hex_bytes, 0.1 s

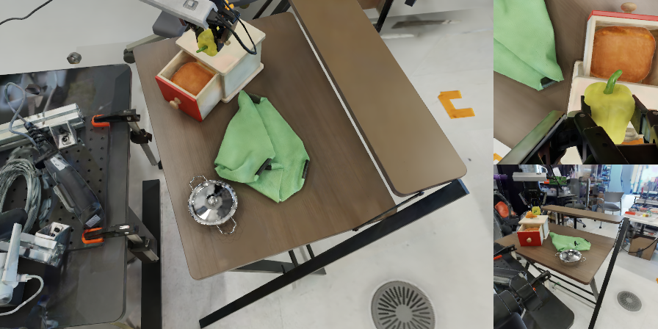R -69 568 565, 4 100 0, -87 3 49, 42. Camera 749, 1 89 45, 100 -1 0

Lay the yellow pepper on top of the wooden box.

7CC80F8627F880A81DFCD
